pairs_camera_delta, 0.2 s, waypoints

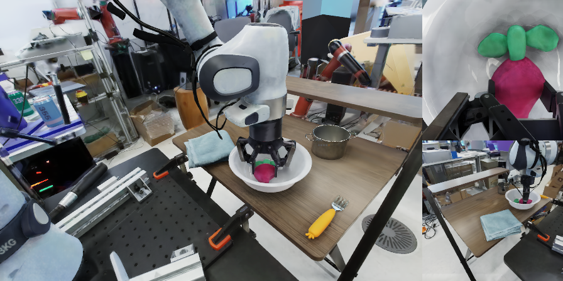R 143 82 549, 13 85 51, 93 7 -35, 53. Camera 420, -15 -83 -53

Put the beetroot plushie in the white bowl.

position x=+7 y=+0 z=+7 rotation rx=+1.4 ry=+0.0 rz=-1.2 grip=-40
